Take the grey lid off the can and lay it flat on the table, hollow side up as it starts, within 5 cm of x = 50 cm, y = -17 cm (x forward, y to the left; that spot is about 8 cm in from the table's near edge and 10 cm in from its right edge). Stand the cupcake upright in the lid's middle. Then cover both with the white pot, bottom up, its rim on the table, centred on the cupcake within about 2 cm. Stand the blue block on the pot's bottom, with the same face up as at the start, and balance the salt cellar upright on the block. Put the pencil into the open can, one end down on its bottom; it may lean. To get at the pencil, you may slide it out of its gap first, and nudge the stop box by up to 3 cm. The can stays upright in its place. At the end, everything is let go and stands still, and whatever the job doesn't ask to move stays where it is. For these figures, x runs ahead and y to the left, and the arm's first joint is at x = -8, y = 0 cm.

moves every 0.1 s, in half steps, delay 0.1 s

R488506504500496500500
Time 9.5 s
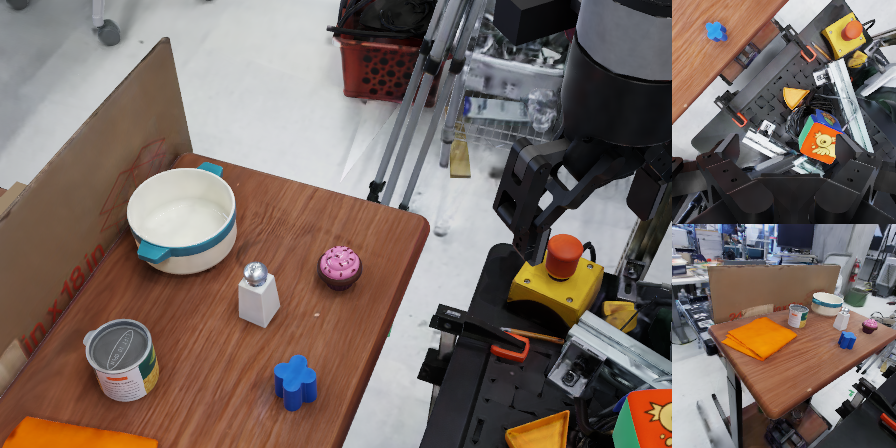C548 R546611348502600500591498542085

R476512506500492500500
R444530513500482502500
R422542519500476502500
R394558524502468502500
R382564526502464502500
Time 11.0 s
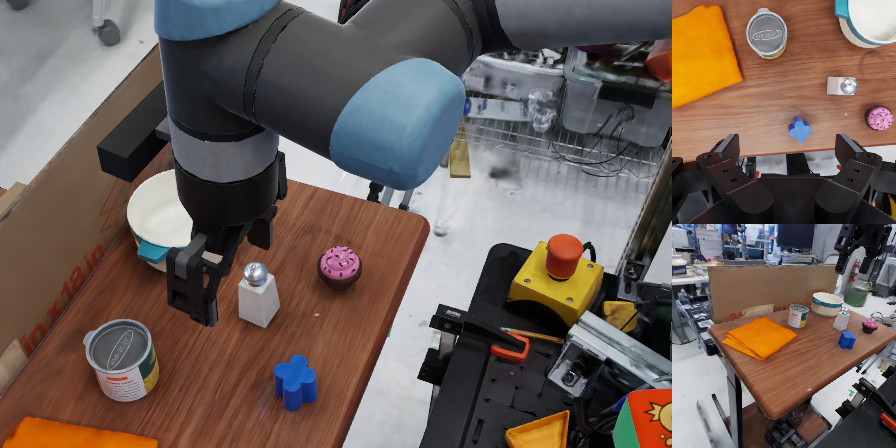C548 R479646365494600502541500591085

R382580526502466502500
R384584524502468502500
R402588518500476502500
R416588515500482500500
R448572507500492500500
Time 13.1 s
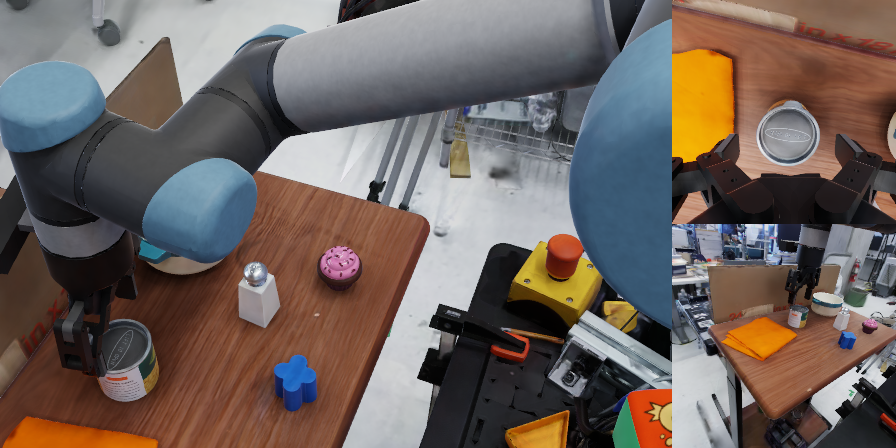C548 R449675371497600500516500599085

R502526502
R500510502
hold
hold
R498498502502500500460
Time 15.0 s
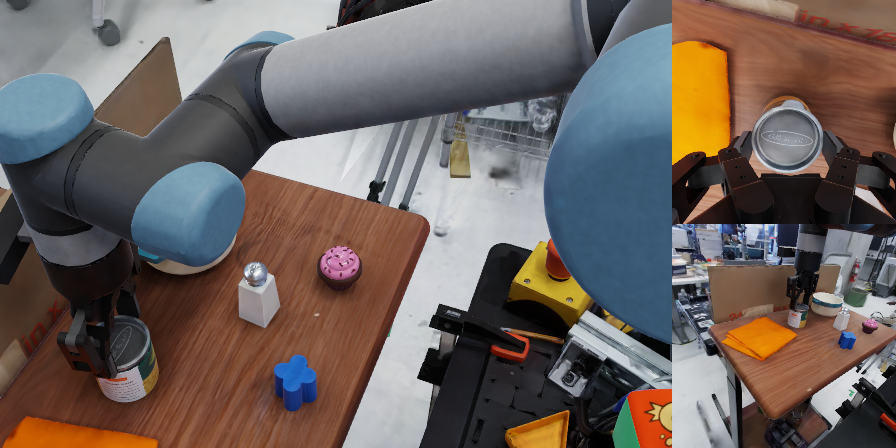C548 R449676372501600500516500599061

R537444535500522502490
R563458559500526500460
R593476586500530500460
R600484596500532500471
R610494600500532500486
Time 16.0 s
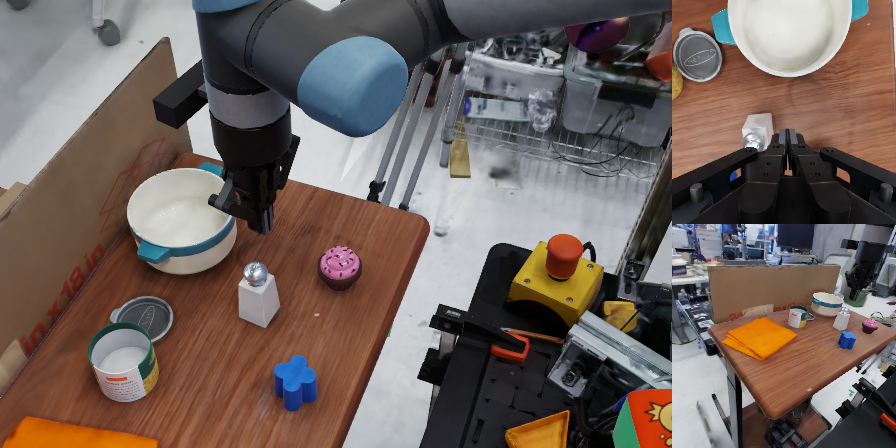C548 R486667405500600500556500583001

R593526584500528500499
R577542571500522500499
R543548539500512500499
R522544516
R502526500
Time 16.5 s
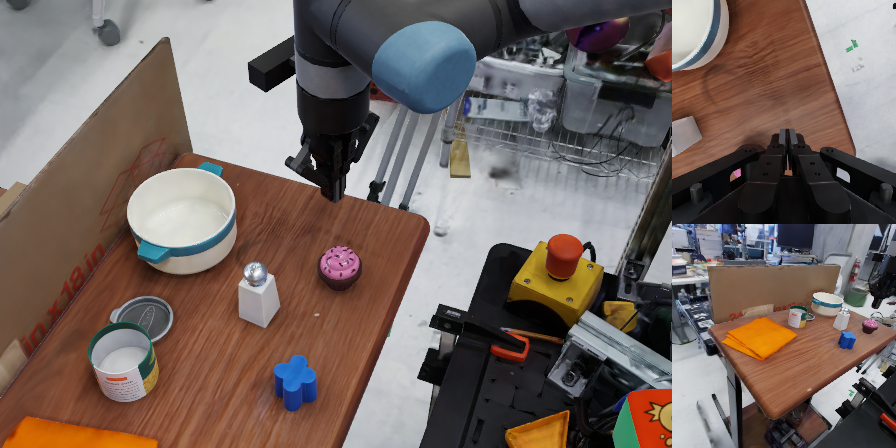C548 R503675421500600500569500572001

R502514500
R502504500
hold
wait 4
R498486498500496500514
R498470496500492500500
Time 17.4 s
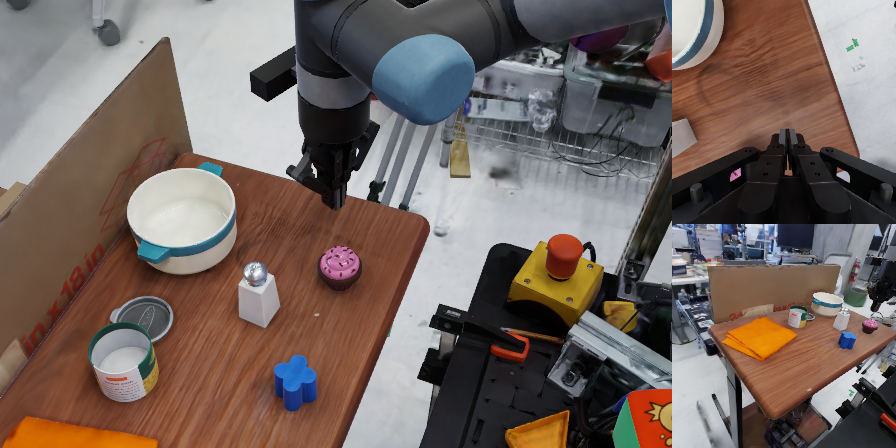C548 R503677421500600500569500572001

R471454469500480500519
R443448443500470500507
R410458410502464500521
R398470398502464502517
R390482388502464502532
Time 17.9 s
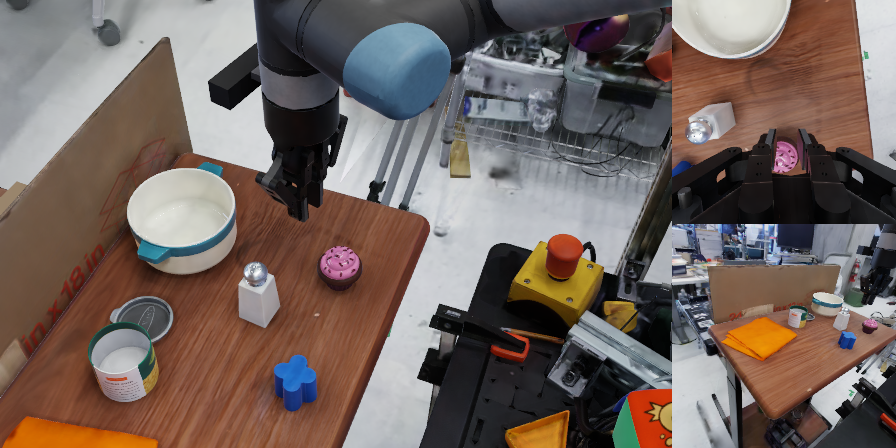C548 R491669407501600500552500585029

R390486388500462502523
R390492388500464500531
R390492388500464500522
R396496394500466500529
R404496400500468500518
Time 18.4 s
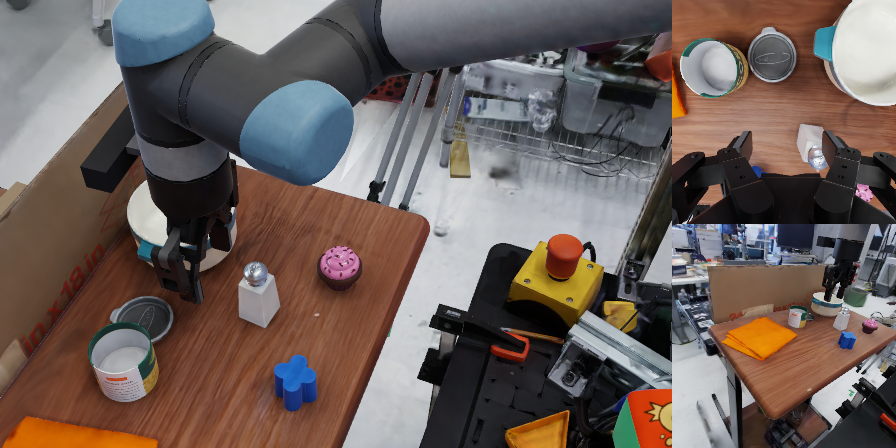C548 R469668384500600500529500596065

R429502429500478500517
R453504453500486502507
R480504482500494502500
R490498490
R496496498
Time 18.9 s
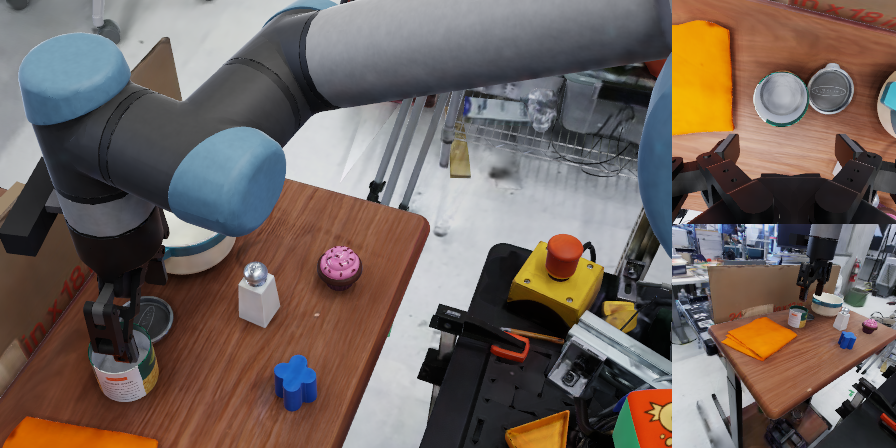C548 R457669372500600500516500599085

R496496498
R496496498
R496496498
R498496498
R498498500
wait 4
R500492500500510500500
R500484500500522500500
R496484508500552500500
R494488516500574500500
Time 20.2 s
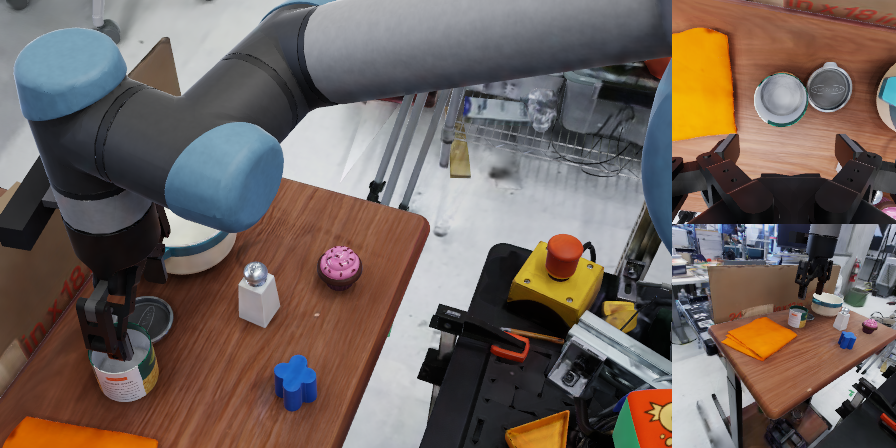C548 R456667372500600500525500597085

R490504528500590500500
R489522534500592500500
R485540540500592500500
R485548542500594500500
R483554544500594500500
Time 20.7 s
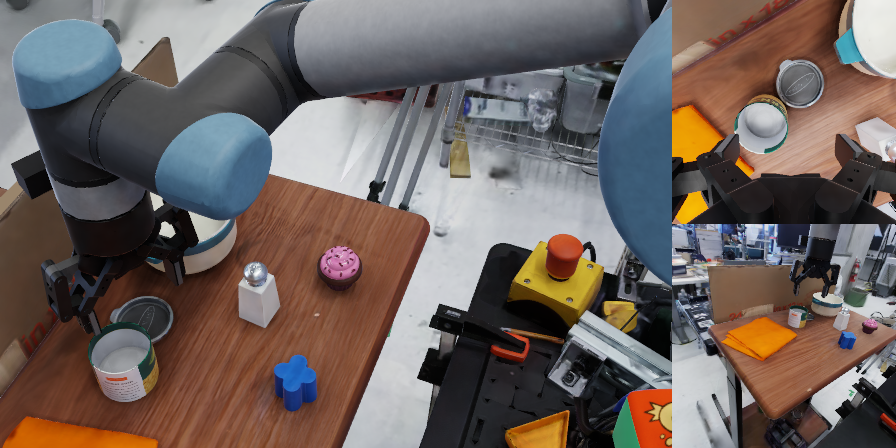C548 R454670378500600500580500559085

R485556546500594498500
R485556544500590498500
R487554542500586500500
R491542530500564500500
R496532520500544500500
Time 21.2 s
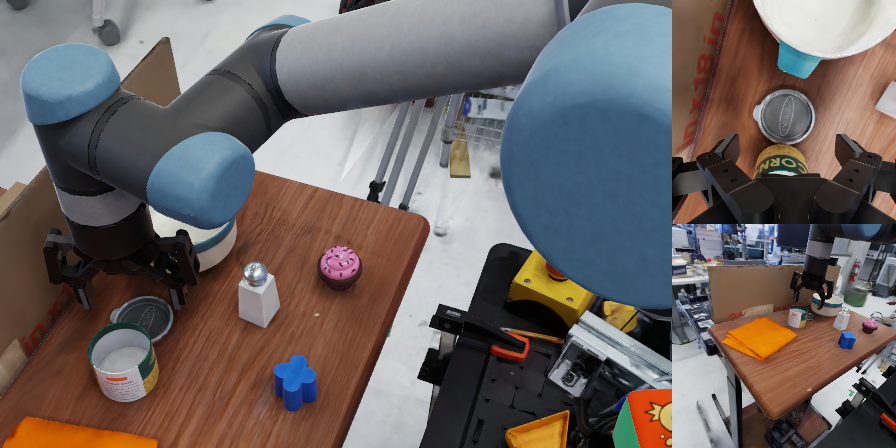C548 R450682386500600500600500493085

R498516510500518500500
R500510506500508500500
R502504504
R502504504
R502504504
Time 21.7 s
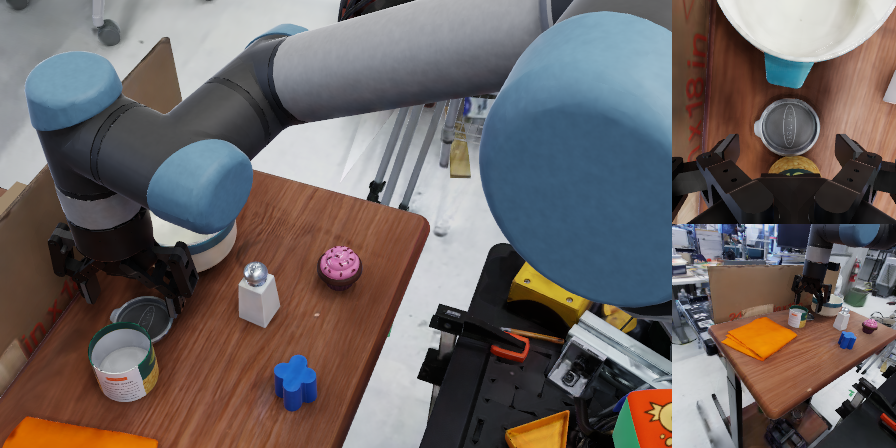C548 R450685388500600500598500480085

R502504502
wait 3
R502518502
R502534502
R502544502
R500540500
R500526500
R502512500
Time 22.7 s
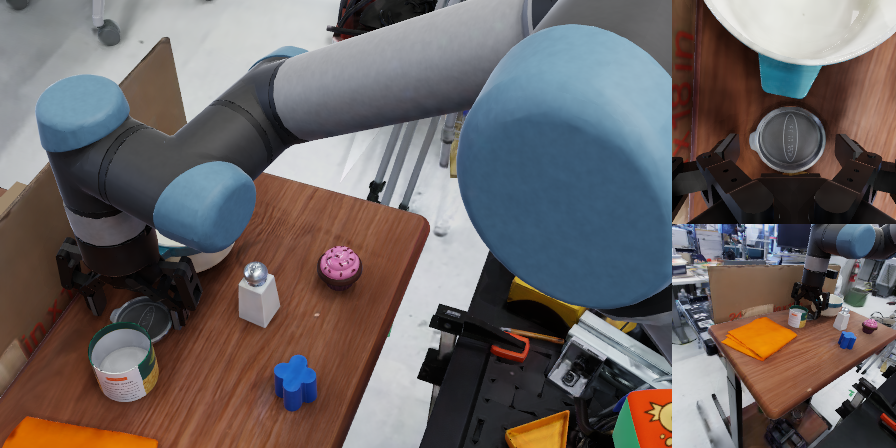C548 R450692389500600500598500480085

hold
hold
R500498500500500500460
R500498500500500500460
R500498500500500500460
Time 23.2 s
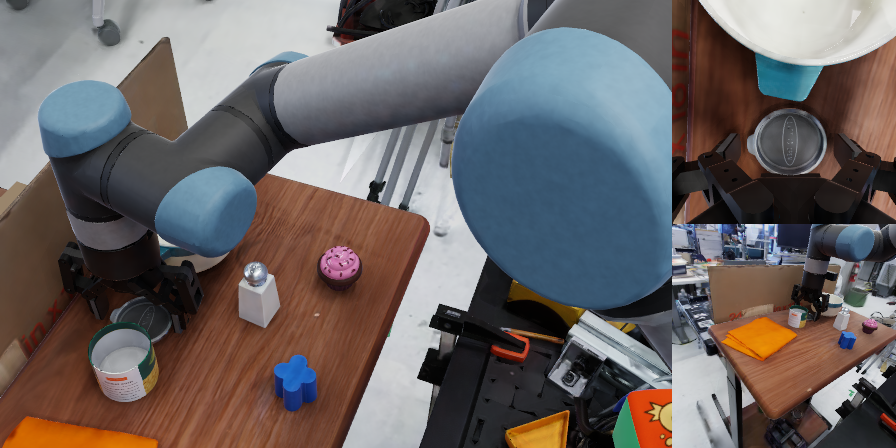C548 R450693389500600499598500480068

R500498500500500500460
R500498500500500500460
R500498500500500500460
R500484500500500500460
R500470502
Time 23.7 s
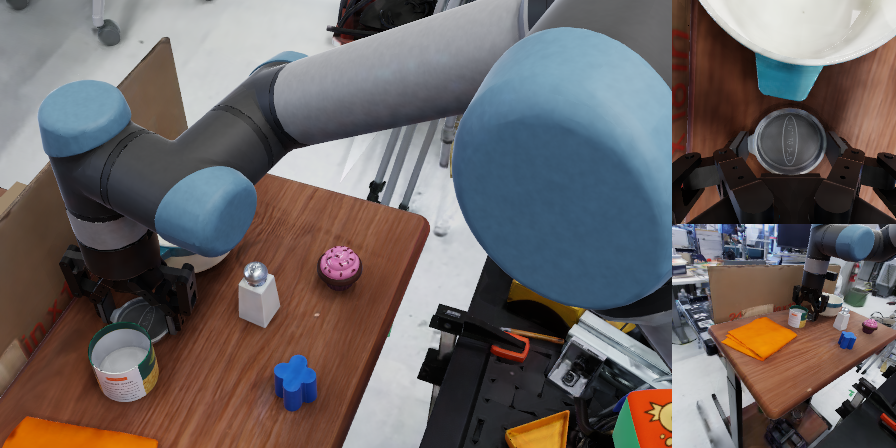C548 R450692389500600499598500480067

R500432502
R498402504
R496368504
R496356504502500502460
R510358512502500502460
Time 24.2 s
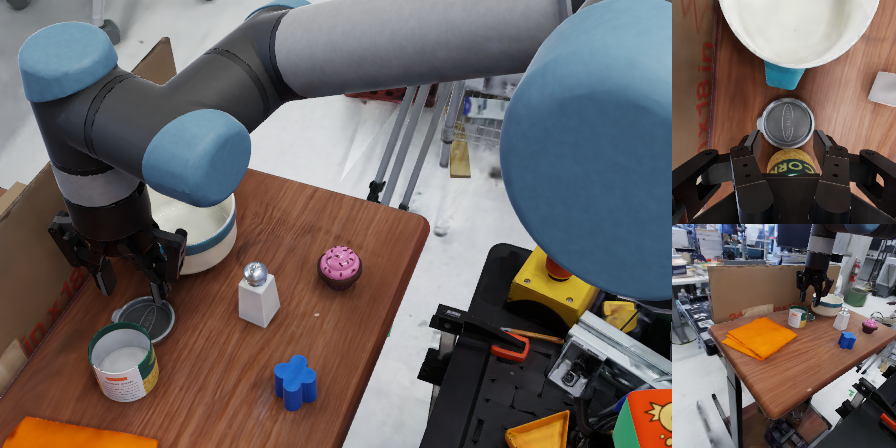C548 R450675389501600499598499480043

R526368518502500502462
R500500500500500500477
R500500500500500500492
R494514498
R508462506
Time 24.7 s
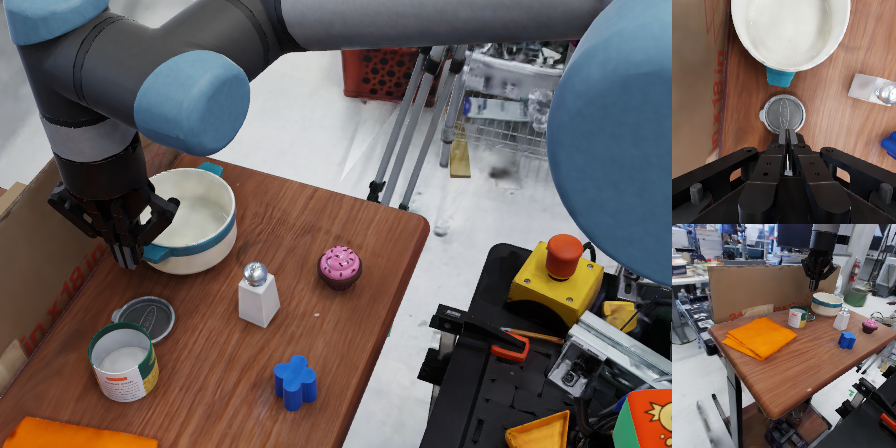C548 R453661390501600499598499479001

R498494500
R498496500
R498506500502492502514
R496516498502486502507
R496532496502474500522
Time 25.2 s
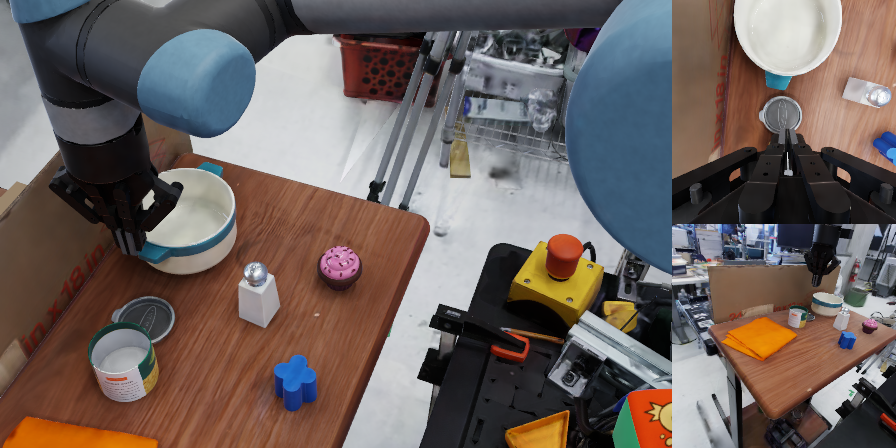C548 R452662390500600500599500483013

R494544494504468500510
R496552492504464500529
R496554492504464500516
R496554492504464500529
R496556492504464500517
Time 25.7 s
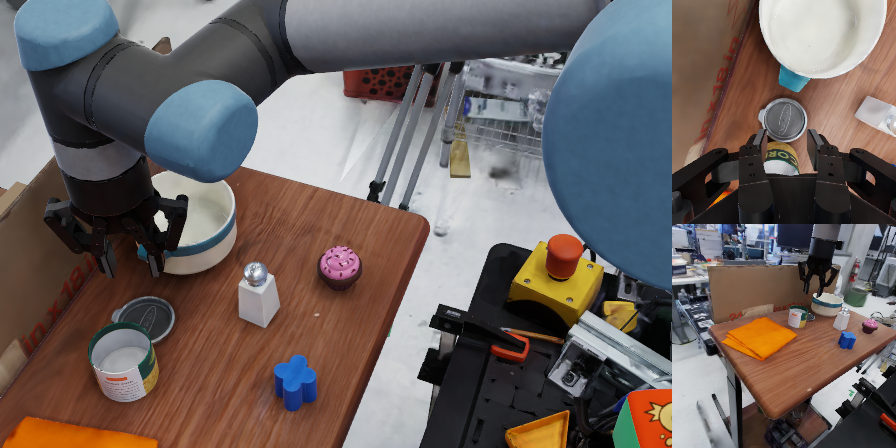C548 R451670389499600502600501507038

R498558492504464500529
R498558492504464500517
R498552492502472500520
R498542494502480500508
R498526496500490498506
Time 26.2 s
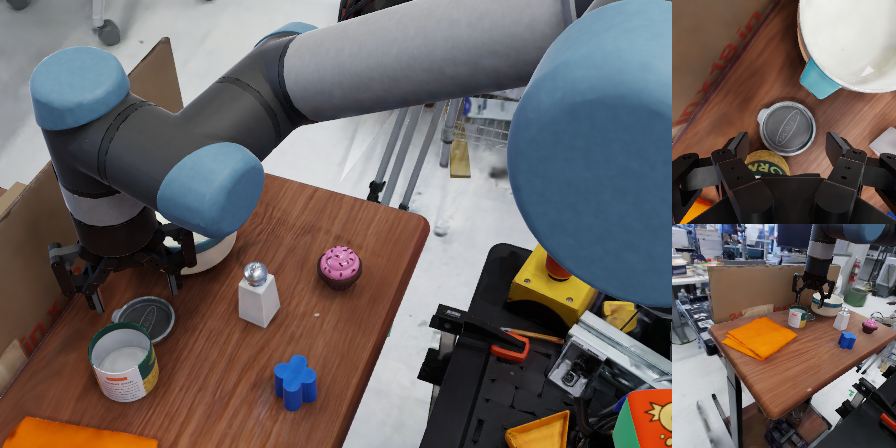C548 R451681388497600505595501532072

R500514496
R500506496
R500504496
R500504498
R500504498
hold
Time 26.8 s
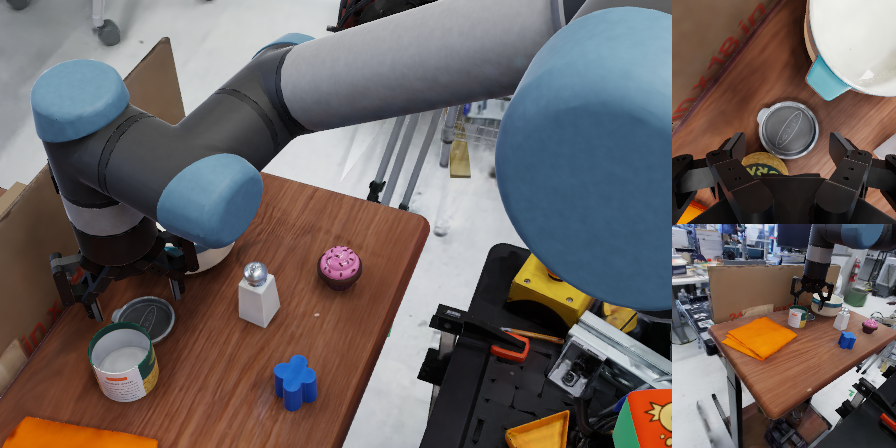C548 R450684388498600505594500535075

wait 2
R504518498
R506536498
R506546498
R502544500
R502528500
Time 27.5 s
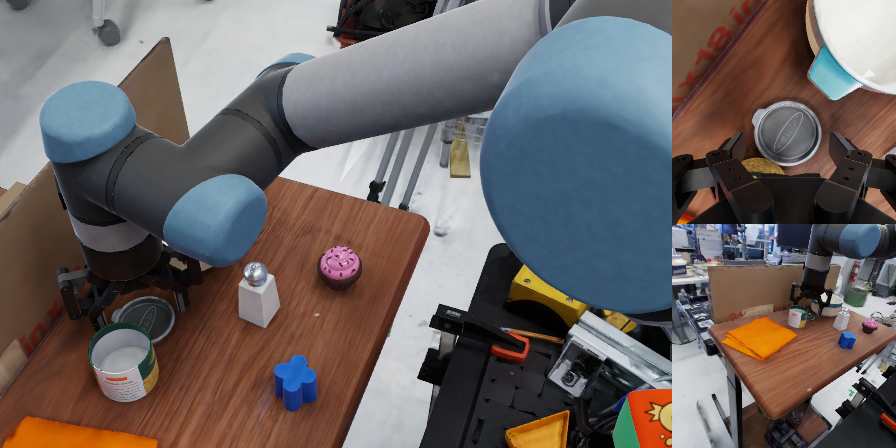C548 R451690387498600505594500535075

R502514500
hold
hold
R500498500500502500460
R500498500500500500460
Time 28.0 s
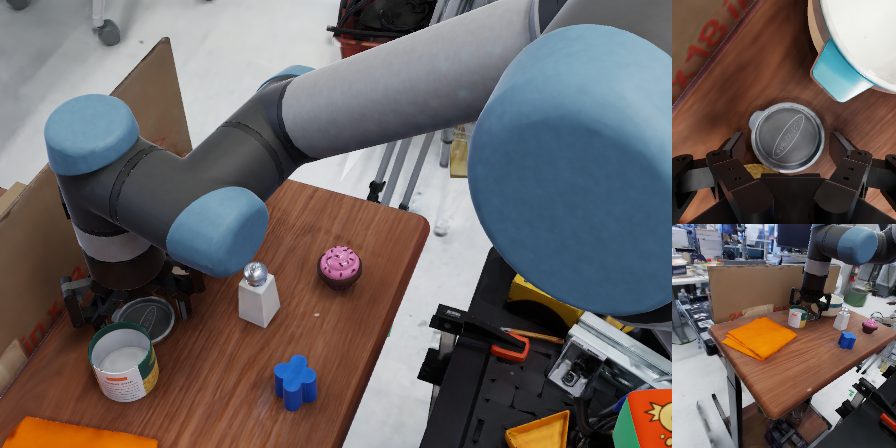C548 R451692387498600505594500535074

R500498502500500500460
R500498502500500500460
R500498500500502500460
R500498500500500500460
hold
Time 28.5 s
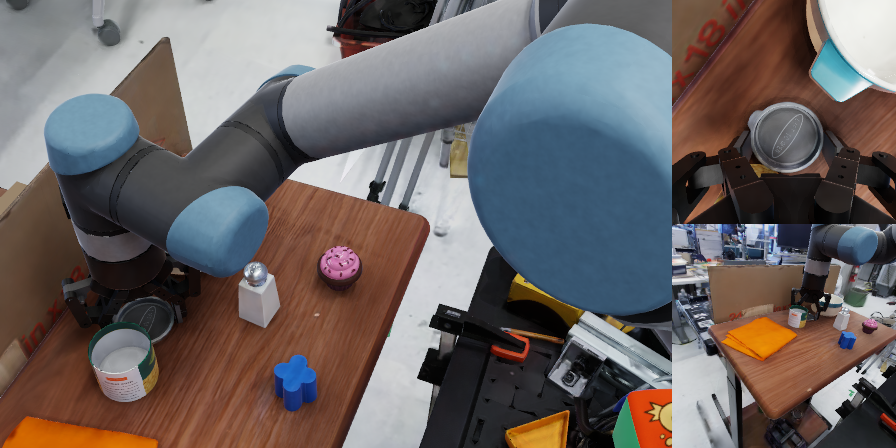C548 R451692387498600505594500534062

R500496500
R500494500
R500492500
R500490502
R498490502
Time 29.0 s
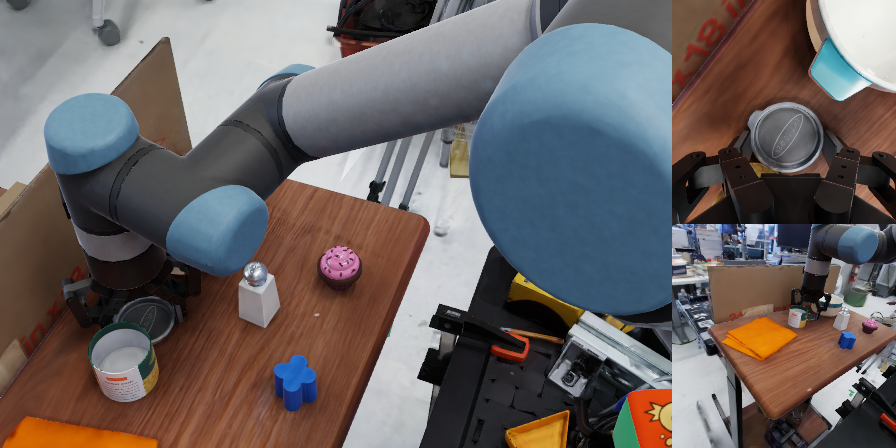C548 R451692387498600505594500535062

R498492502
R498494502
R498494502
R498494502
R498496500
hold
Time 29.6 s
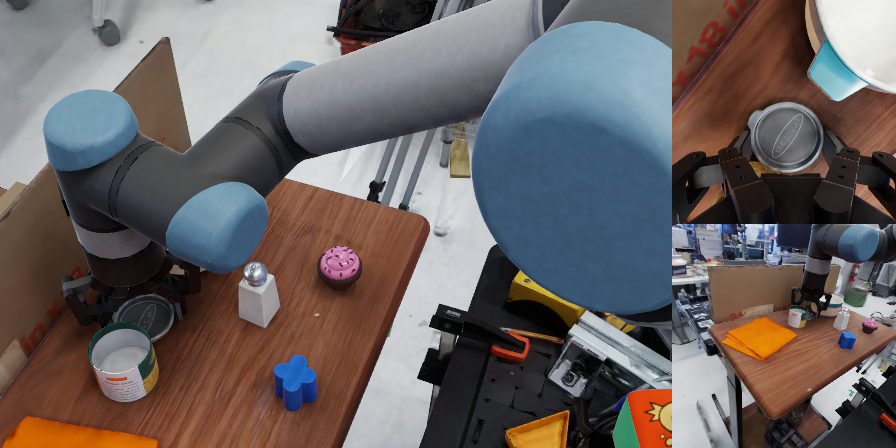C548 R451691387498600505594500535062

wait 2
R500490500
R500480502
R500456502
R500438502
R500414502
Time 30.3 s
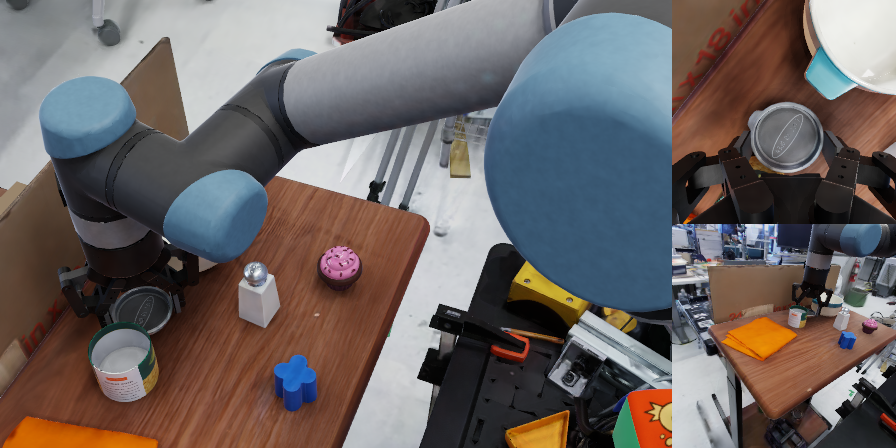C548 R451684388498600505594500535062

R502402502
R518412512
R532430521
R563462541
R585480551
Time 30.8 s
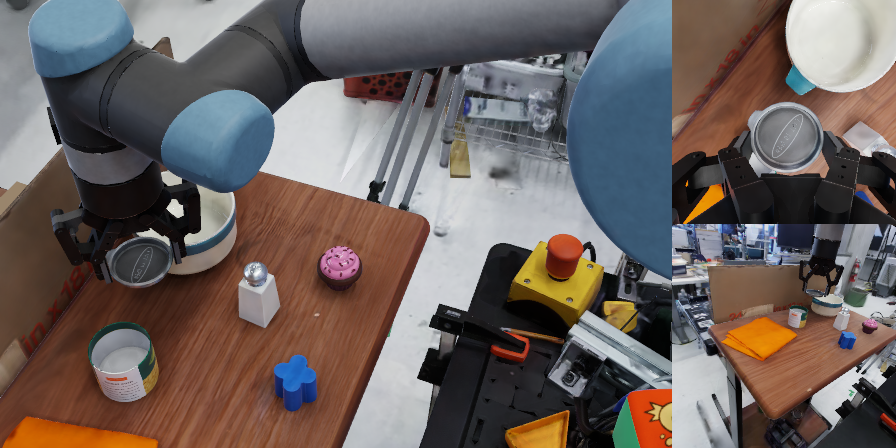C548 R455668390498600505594500535062

R613510566
R621524572
R629540576
R627544576
R619546570
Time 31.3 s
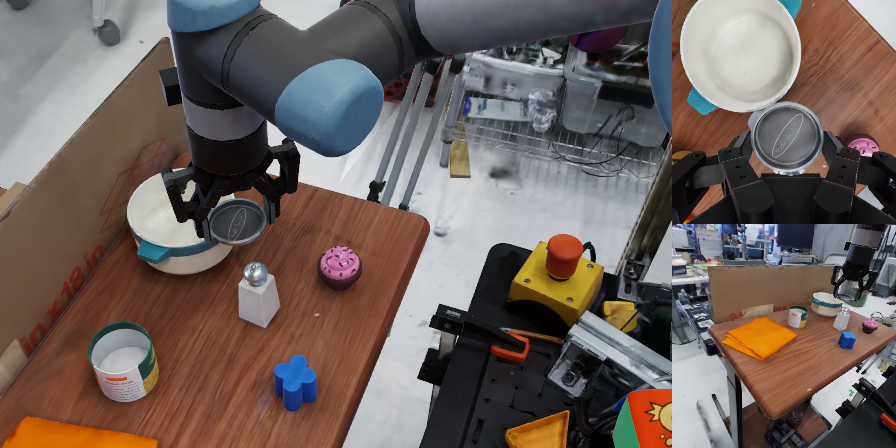C548 R483672408498600505594500535062

R609542564
R587534550
R573530541
R546524525
R530520515
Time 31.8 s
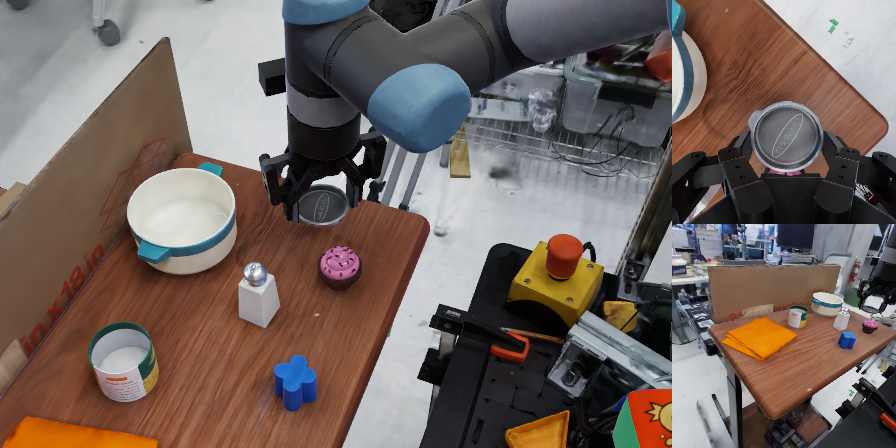C548 R501678419498600505594500535062

R510512502
R506510500
R502508498
R502508496
R502506496
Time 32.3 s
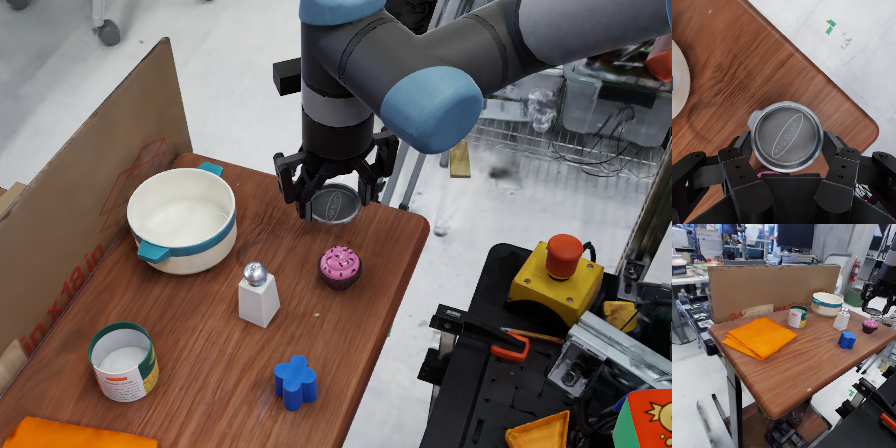C548 R504680420498600505594500535062

R502504498
hold
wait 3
R500512500
R500522500
R500542500
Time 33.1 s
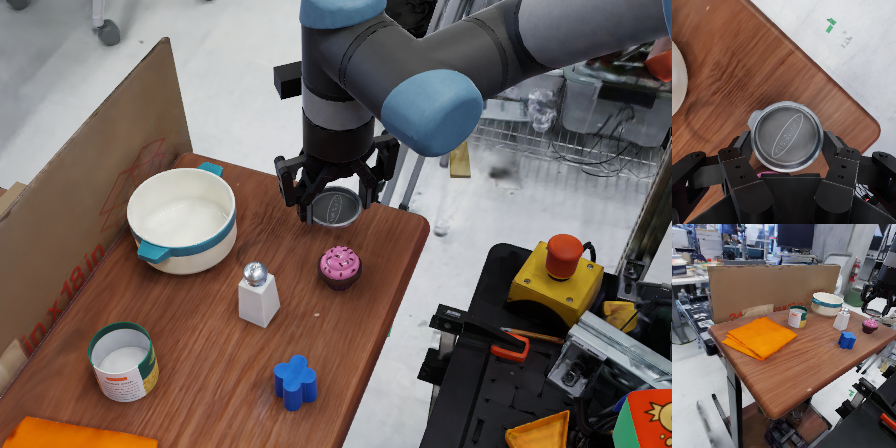C548 R504681420498600505594500535061

R500552500
R500546500
R500530498
R500518498
R500518500
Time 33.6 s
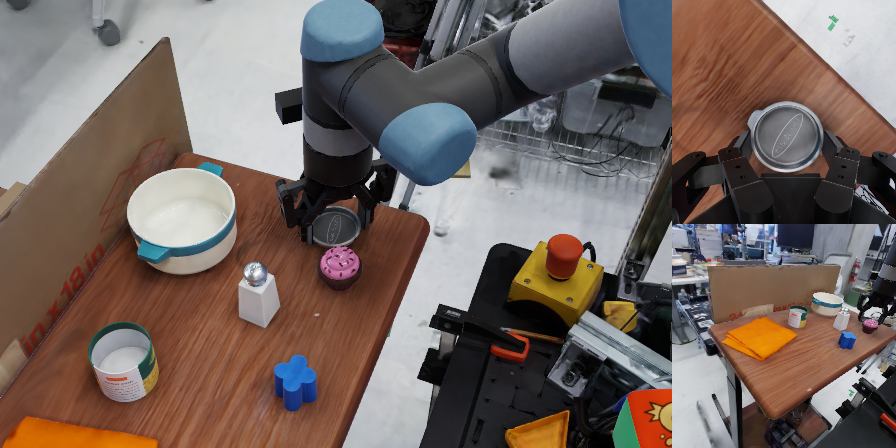C548 R504690420498600505594500535062

R500510500
R500504500
R500500500500500500514
R500500502500500502514
R500498502500500502514
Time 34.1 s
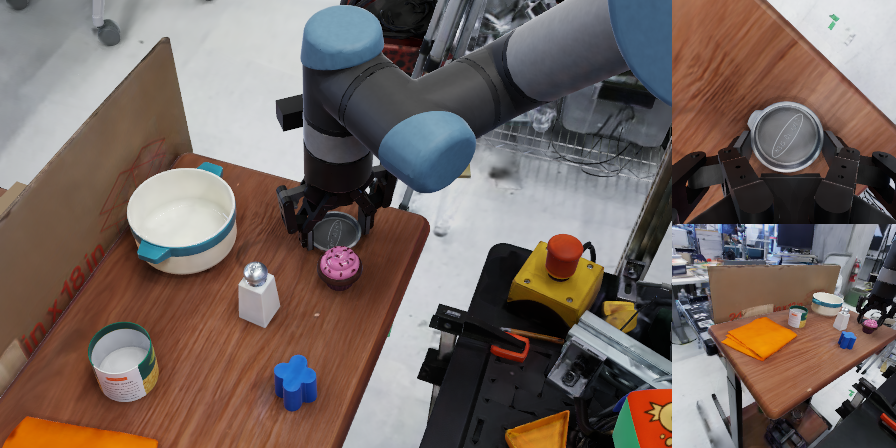C548 R504692420498600505594500535064

R500498500500500500509
hold
hold
hold
hold
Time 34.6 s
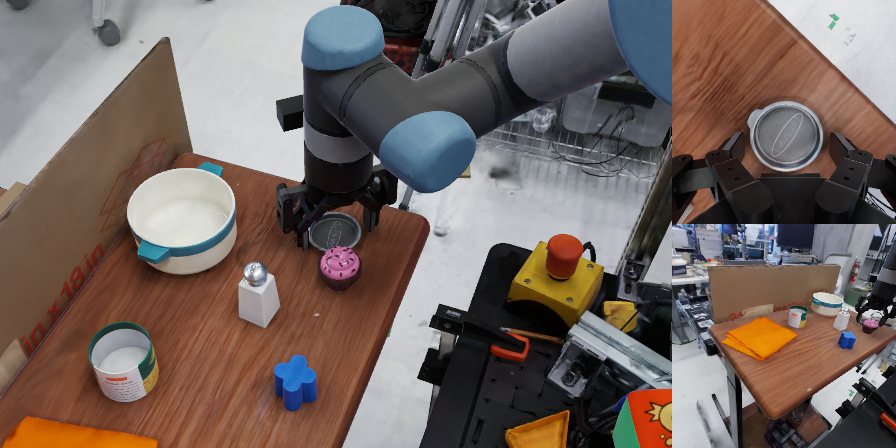C548 R504692420498600505594500535075

R500484502500504498500
R500470502500508494500
R508432496498522484487
R516406488498530476487
R553396467497544466474
R583406449497548460486
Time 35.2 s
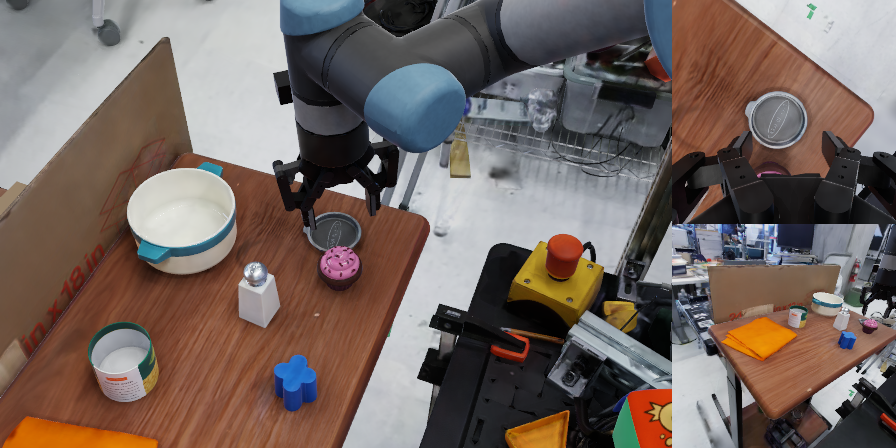C548 R508678417512599502598487518061

R613438430497550458476
R619462424497544462489
R627484418497542466479
R627488418497542466489
R627504418497540466480
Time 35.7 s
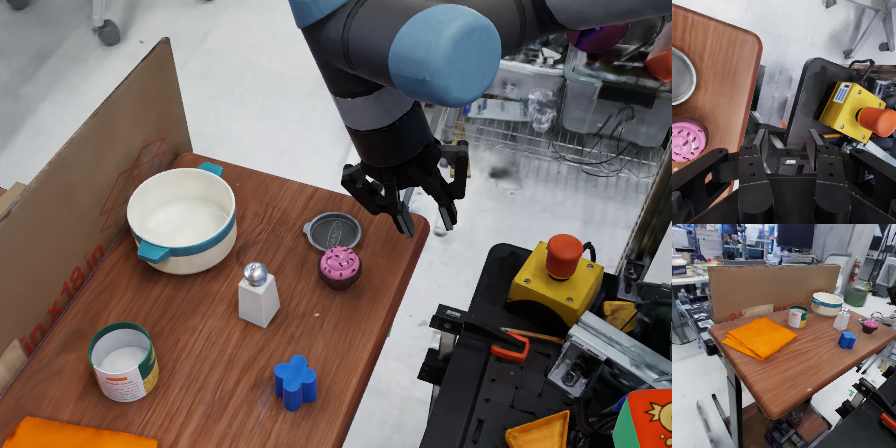C548 R532669402538592490591461487031

R625518420497540468490
R597552440498530476487
R569576457498522482500
R530574481498508492500
R514556490
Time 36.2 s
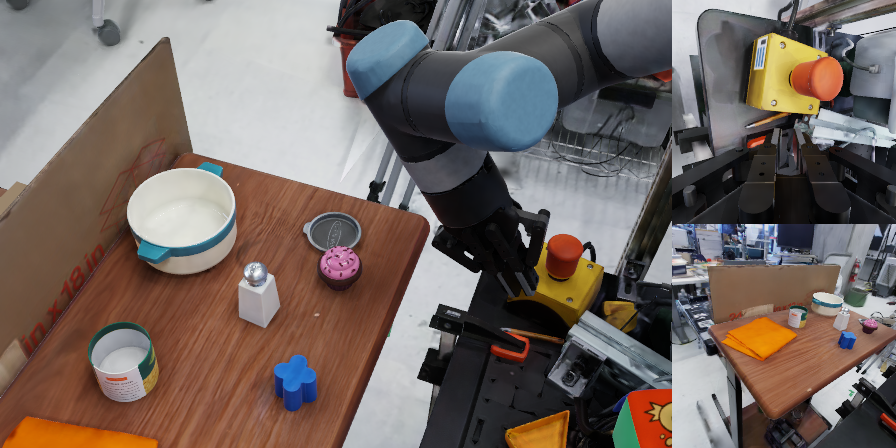C548 R554678388551583478576444467012

R502528498
R502514498
R502504498
R502504498
R502504498
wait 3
R500512500
R500522498
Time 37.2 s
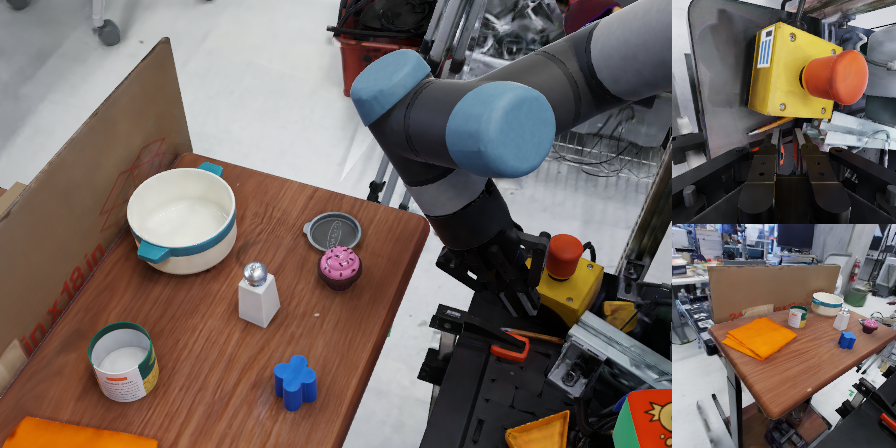C548 R554684387552582477576443467012

R500534498
R500538498
R500532500
R500522500
R500514500
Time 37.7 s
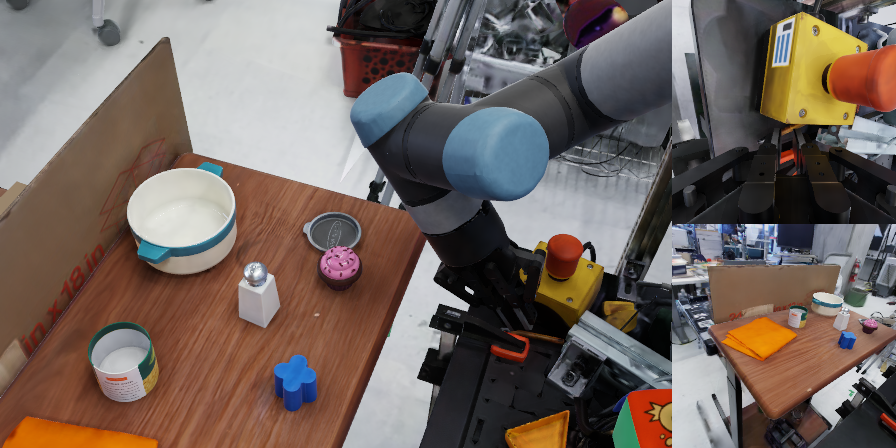C548 R554691387552582477575443467012

R500514498
R500508498
R500504498
hold
hold
